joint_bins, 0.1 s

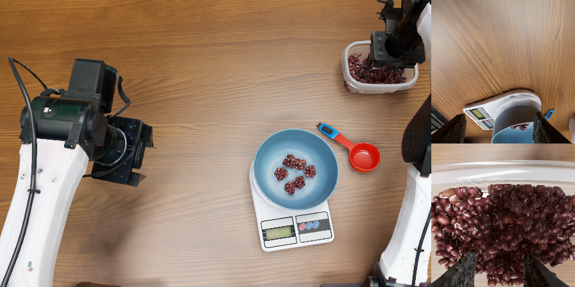R joints -10 140 128 -75 -2 -6, 488 -331 79, 8 2 -100, -6 -100 -2, 32. L joints -8 81 75 -77 17 -84, 250 167 209, 8 -29 -95, 96 -25 15, 48. Camera 33 42 912, 33 0 -95, -4 -100 -1

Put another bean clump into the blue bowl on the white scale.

128 130 128 128 127 128 92 128 128 128 128 128 128 138
